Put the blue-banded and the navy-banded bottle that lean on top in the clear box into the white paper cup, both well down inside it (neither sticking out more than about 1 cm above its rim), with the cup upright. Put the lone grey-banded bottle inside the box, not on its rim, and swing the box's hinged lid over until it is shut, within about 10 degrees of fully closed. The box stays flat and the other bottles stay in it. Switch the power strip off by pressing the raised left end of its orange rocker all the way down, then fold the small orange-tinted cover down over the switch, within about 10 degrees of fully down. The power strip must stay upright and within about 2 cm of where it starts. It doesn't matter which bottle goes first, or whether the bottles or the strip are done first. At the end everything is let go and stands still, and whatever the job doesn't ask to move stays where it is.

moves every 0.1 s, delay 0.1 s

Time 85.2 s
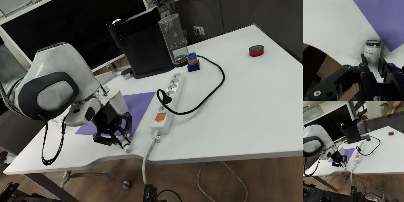C532 R437594342500600500587500550023e417427308

R499498498
R499498499
hold
hold
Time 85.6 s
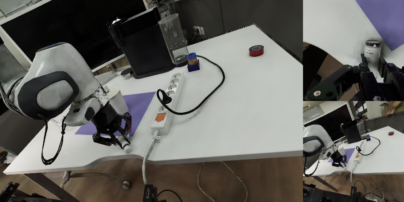C532 R437594341500600499587500550023e416427308

hold
hold
hold
hold
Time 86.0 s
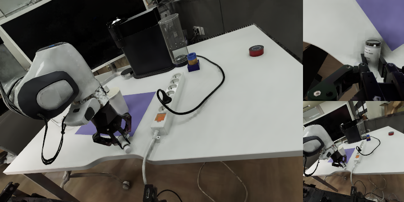C532 R437594341500600499587500550023e416427308

hold
R500487500
R500476500
R496460503
R493447506
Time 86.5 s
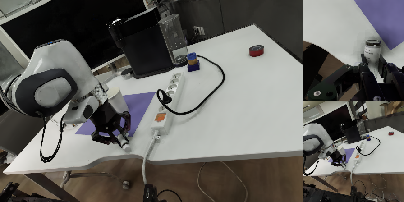C532 R437591342500600499587501549023e415425305

R482454514501496500490
R472465521501494500490
R465479526501492500490
R472492521500494500490
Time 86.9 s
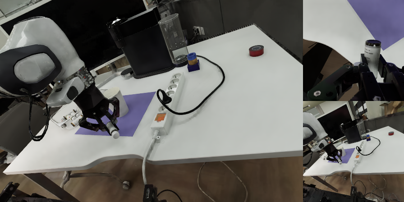C532 R432578346500600500585501552023e407417296

R472499523500494500490
R472501527500493500490
R469500533500492500490
R476500531500494500490
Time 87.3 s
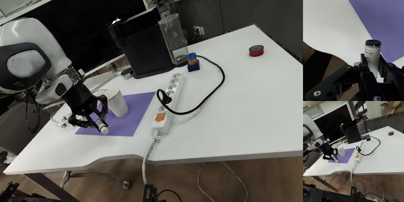C532 R422576351500600500582500558023e402416294

R474500534500494500490
R473501535500494500490
R469501539500493500490
R475503533500494501490
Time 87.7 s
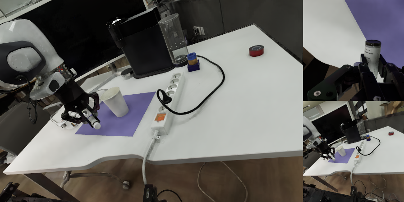C532 R413575358500600500578500563023e399416295

R473505534500494501490
R472506536499494501490
R468507540499493500490
R473509535499494500490
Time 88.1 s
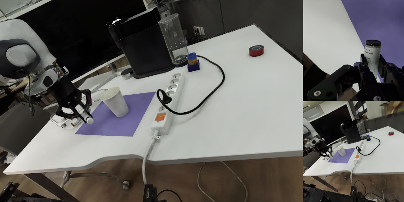C532 R405572365500600500574500567023e397416296

R471510536499494501490
R470511537499493501490
R467510541499493501490e490517530
R473511536499494501490e491516528
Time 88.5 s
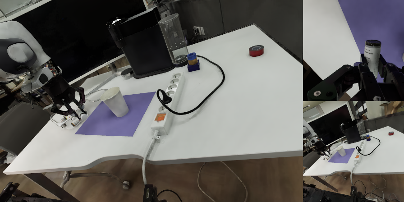C532 R396571372500600500569499572023e394417299

R471511537499494501490
R469511538499495501490
R466510541499494501490
R473511535499496501490
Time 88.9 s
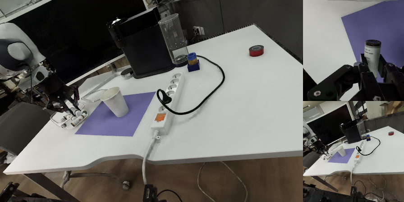C532 R386570379501600500564499577023e391419302

R472512536499495501490
R470512538499494501490
R465512541499493501490
R471512536499494501490
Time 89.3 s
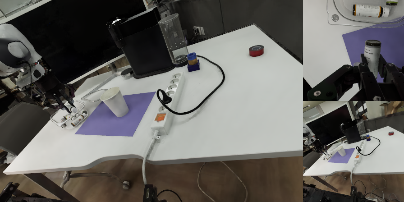C532 R378569387500600500560499580023e388421305

R469513537499494501490
R468513538499494500490
R465513541499493500490
R470514536499494500490
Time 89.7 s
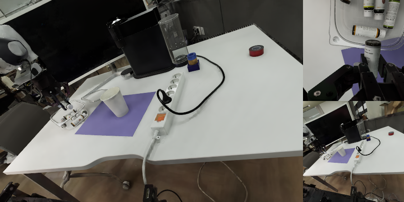C532 R369568394500600500555499583023e386424309

R471514534499495501490
R474515532499495501490
R477515530499496501490
R478515528499496501490
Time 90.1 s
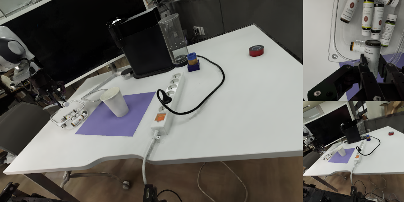C532 R361567401500600500551499586023e383427312

R481515525499496501490
R483516523499497500490
R488516519
R489516517499498501490
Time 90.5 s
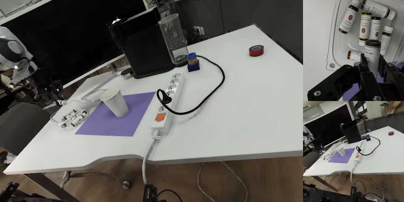C532 R356566405501600500548499588023e382429315

R489516517
R489516517499498501490
R488516517
R488516516499497501490
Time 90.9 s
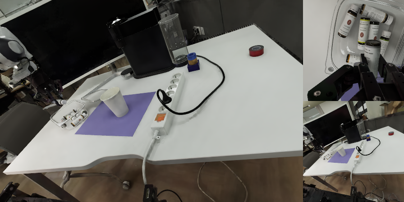C532 R355566407500600500548499588023e381430316

R491516514
R493516512
R495516511
R495516511
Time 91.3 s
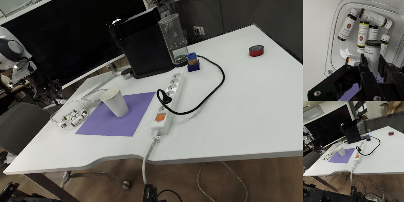C532 R353566408500600501547499588023e381431317

R495516510
R496516509
R498514507
R500510504
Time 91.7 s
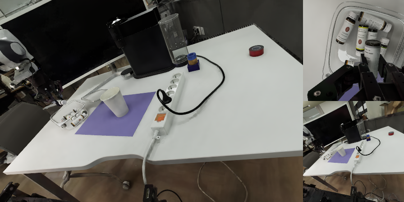C532 R352569410500600500546500589023e380433319

R501504502
R502498500
R501495499
R500495497
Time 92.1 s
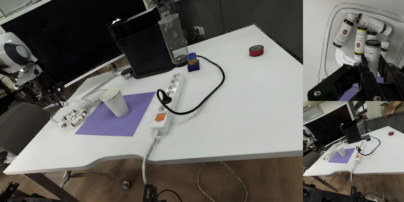C532 R352571411500600499545501589023e381435321

R500496496
R500496496
R501496496
R502497496
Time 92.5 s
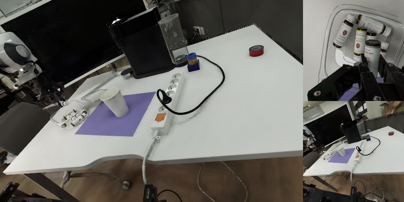C532 R351571411499600500545501589023e381435321

R502497496
R502499496
R502500496
R501501497
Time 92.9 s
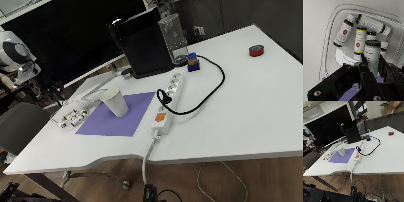C532 R352570411499600499545501589023e381435320

R501501498
hold
hold
hold
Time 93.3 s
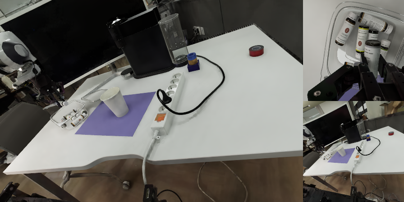C532 R352570410500600499545501589023e381434320

R500500502
R500500502
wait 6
R499513501501503501490
R499525503502506502490
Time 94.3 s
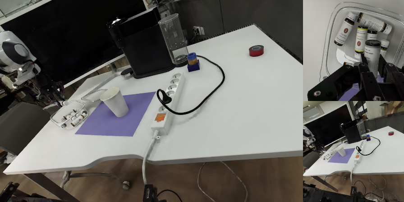C532 R352570410499600500545500589023e381435320

R499534503501506502490
R498539503500505502490
R496537504500504501490
R496532505500503501490
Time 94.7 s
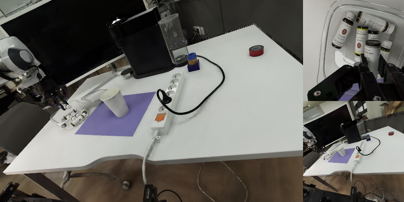C532 R353577410499600501548499588023e381437322

R495526506
R495521507
R495518508
R495514509
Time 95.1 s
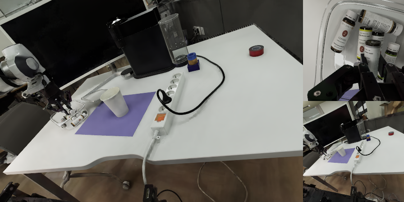C532 R353583409498600502549500587023e380440325

R496514510
R496515510
R496515510
R495514510
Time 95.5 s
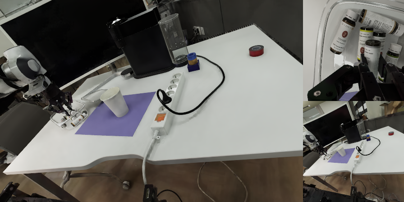C532 R353585409498600502549500587023e380441326

R495513510
R495511510
R496510509
R496509509
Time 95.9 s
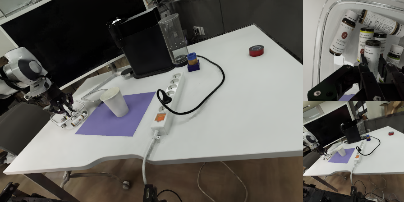C532 R353586409498600502549500587023e380442326

R496509509
R496508509500502500514
R496507509500502500512
R496507508500501500512
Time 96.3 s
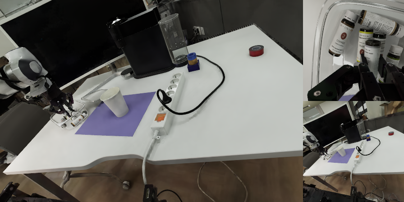C532 R353587410498600502550500587026e380442326

R497505505
R498504503
R499503502
R499502501
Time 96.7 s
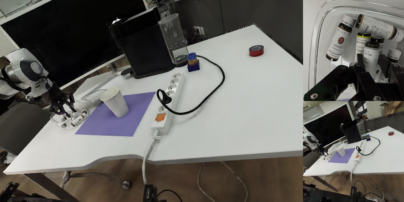C532 R352588411498600502550499587034e379444327

hold
hold
hold
hold
hold
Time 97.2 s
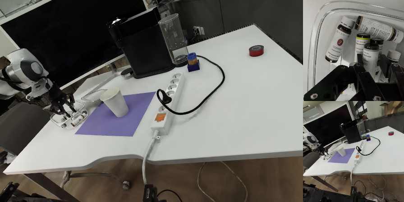C532 R351588412498600502550499587034e379444328

R501486499
R501471499
R505453499
R508437498499501501500
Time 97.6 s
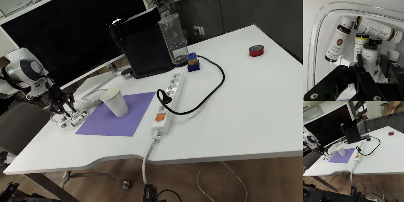C532 R351586412498600502550499587034e379443327

R515442496497505507500
R521453493494509514500
R528472491492511519508
R534486491491512522508
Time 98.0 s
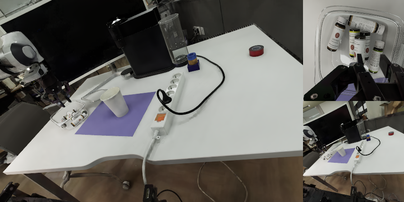C532 R355572414493600498556505583035e383437323

R535494493491513523511
R532495495492513524500
R529496499492513524508
R527496503493513524500
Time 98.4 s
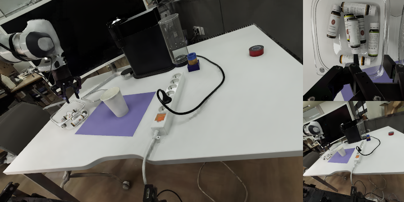C532 R368571412473596490564526572046e396437323

R526497506493514524508
R526497507493514525500
R526497508494514525507
R527496509494514525500e539525506
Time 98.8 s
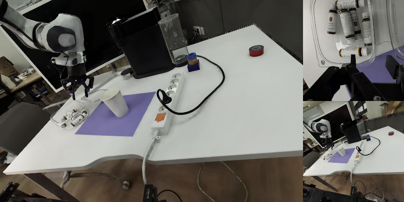C532 R378571411452587487567546558054e407441325

R527495510494515525508e539527505
R528495511494515525500
R528496511495515524508
R528497511495515524500
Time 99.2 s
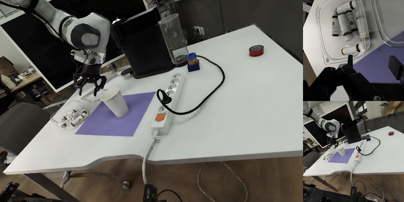C532 R388571412433573487563565542063e418448327

R523500511495515524507
R517502511495515523500
R507510512497512517500
R499515512499508512500
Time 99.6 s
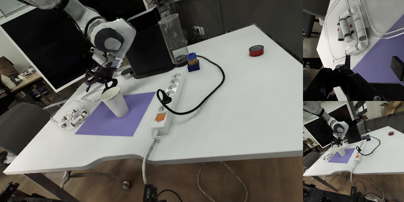C532 R396573412418557492553580528070e428458328

R492515512501505507500
R490510512502503505500
R490505511502503504500
R492503511503503503500
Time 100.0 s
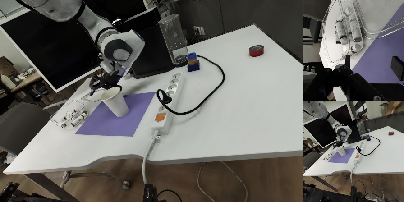C532 R395580412415552494549584525070e431465329

R493502510503503502500
R493502510503503502500
R493503510503503502500
R493504510503503502500
